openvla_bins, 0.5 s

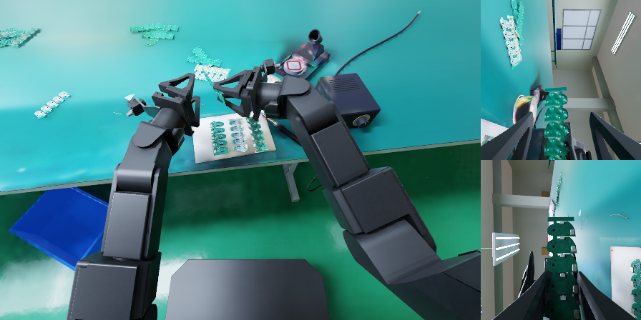R -44 -154 483, -94 -18 27, 16 47 87, 33. L -107 -160 481, 34 -82 47, 0 -50 -87, 61. Base. Camera 460, 0 -50 -87

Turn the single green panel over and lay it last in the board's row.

117 152 127 153 195 102 68 95 169 108 126 129 127 159 128 128 128
